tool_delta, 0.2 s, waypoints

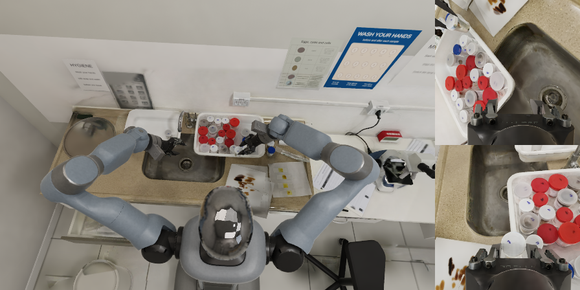R 128 1126 584, -49 87 7, 15 0 99, 41. L -160 1119 586, 50 81 30, -61 58 -54, 55. Camera 1268, 1 88 48, 100 -1 0

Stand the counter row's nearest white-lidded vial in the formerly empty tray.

R500500500500500500481 L537463534492513474501
